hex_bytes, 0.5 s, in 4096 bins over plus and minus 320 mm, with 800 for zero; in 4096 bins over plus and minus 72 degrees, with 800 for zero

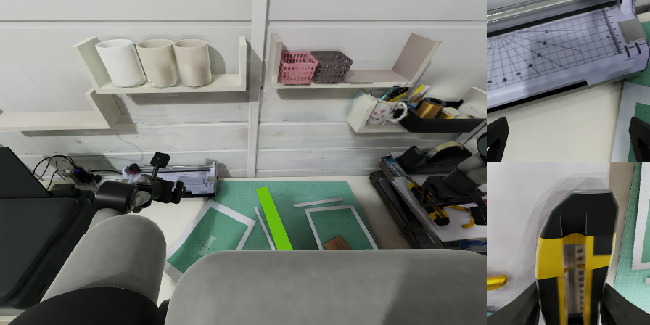R 560 479 299, 0 100 0, -100 0 0, 41. L -244 514 383, 17 75 64, 97 -1 -24, 90. Base. Camera 656, 0 71 70, 100 0 0

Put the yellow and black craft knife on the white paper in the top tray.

8037F5815805801802FFF80080080080080080001C800800800
